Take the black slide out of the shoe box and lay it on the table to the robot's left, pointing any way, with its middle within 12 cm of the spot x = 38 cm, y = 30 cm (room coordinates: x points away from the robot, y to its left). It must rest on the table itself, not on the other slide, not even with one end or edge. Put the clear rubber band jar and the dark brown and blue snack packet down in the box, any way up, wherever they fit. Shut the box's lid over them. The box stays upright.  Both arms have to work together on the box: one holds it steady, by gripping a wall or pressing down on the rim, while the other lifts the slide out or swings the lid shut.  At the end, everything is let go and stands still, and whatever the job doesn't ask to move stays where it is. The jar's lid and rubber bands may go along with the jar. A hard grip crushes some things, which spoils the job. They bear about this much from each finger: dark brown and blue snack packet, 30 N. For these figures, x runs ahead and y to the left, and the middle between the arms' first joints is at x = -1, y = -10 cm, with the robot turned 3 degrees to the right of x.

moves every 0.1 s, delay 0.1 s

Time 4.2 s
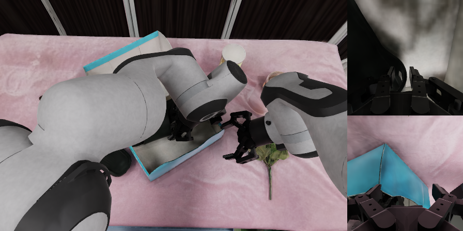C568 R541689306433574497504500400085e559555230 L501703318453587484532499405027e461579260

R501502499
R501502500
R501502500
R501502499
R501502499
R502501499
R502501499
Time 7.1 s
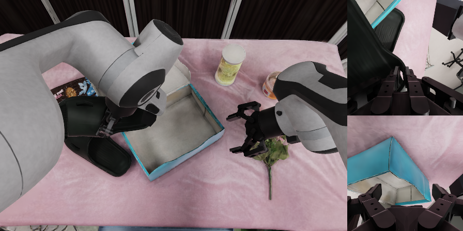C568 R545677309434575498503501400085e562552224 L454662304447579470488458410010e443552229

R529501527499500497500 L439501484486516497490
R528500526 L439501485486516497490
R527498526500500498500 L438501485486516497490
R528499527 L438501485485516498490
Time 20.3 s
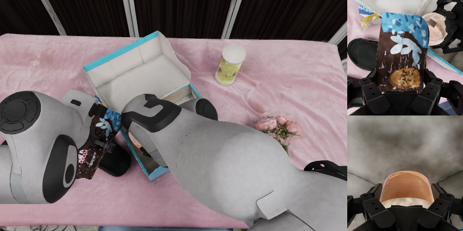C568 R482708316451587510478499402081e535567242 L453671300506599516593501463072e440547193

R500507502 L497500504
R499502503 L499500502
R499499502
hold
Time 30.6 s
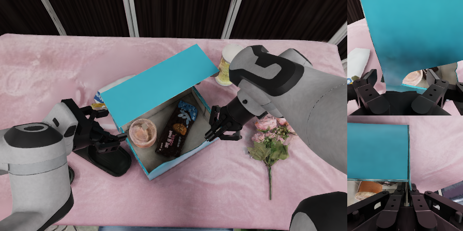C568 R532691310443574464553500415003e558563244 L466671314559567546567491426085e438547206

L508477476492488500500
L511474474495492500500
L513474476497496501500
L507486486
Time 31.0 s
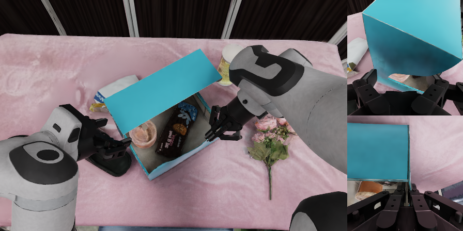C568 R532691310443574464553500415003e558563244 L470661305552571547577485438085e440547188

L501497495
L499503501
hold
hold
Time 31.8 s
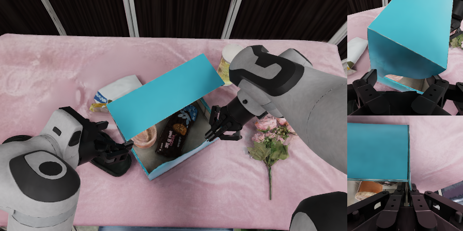C568 R532691310443574464553500415005e558563244 L471659303551572547578485439085e440549181

R511487506500500500528 L502503497
R523473513500500500519 L502502498
R538462510500500500510 L502502498
R543463503 L502503497
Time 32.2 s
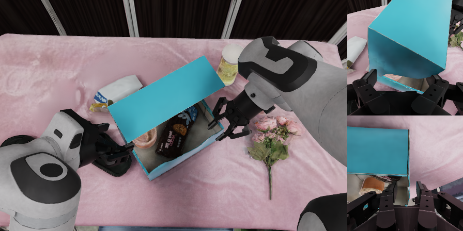C568 R538684313443574464553501415034e560562242 L471660302551572547578484439085e440549181

R545468496 L507512490
R546468496 L512521482
R547467495 L513528479
R548468495 L511527482
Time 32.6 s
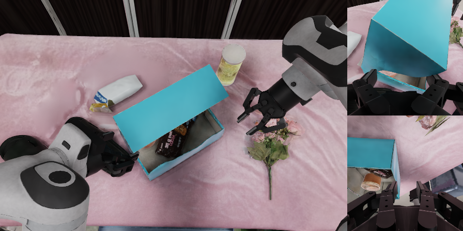C568 R557670312443574465553501415034e565559237 L474666296551572546577484439085e441548183

R527482497 L510528486
R507495499 L510530487
R494504500 L508530489
R498502502 L507529491
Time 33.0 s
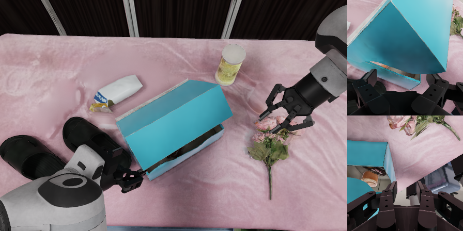C568 R566663311443574464554500416034e568558235 L478678289551572546578484439085e443547192

R503499501 L506527493
L506526494
L504524498
L503523500
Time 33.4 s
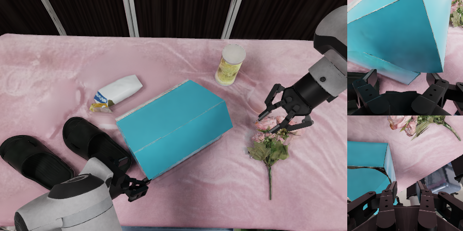C568 R567663311443574464553500416034e568558235 L480690286551572547578484439085e444547205

L497517500
L494513497
L486502494
L482494492
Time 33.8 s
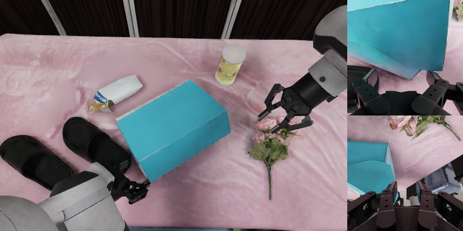C568 R567663311443574464554500416034e568558235 L479697285551572547578485439085e443548213

L477475501
L477463510
L477458515
L478462512
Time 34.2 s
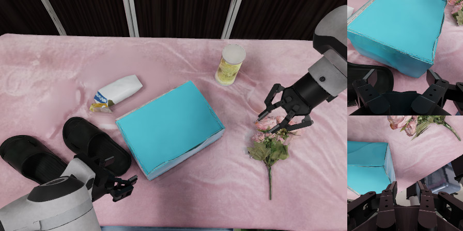C568 R567663311443574464554500416034e568558235 L469686287551572548578485439085e443547199

L487478505
L497493500e493500491
L503504496e494499505
hold
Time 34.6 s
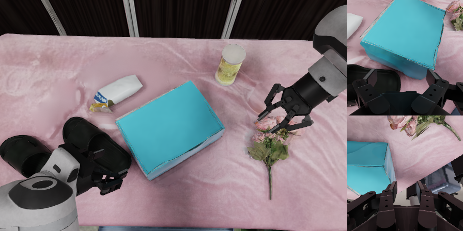C568 R567663311443574464554500416034e568558235 L465679289551572547578484439085e442548188

L499499502
hold
hold
hold
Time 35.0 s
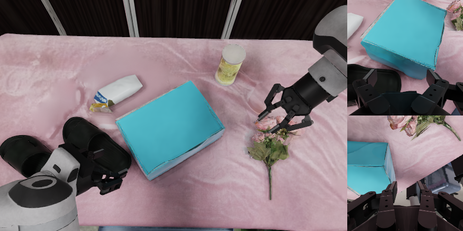C568 R567663311443574464554500416034e568558235 L465679289551572547578485439085e441547189

hold
hold
hold
hold
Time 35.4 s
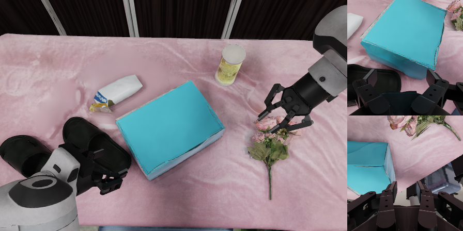C568 R567663311443574464554500416034e568558235 L465679289551572547578485439085e441547189

hold
hold
hold
hold
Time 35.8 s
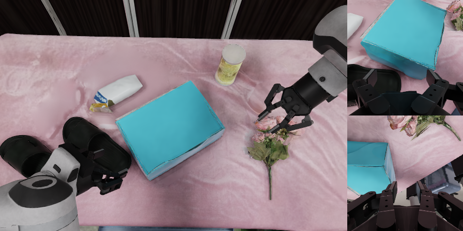C568 R567663311443574464554500416034e568558235 L465679289551572547578485439085e441547189

hold
hold
hold
hold
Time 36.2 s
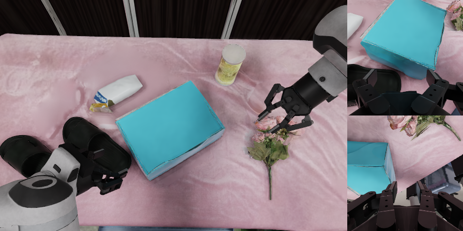C568 R567663311443574464554500416034e568558235 L465679289551572547578485439085e441547189

done
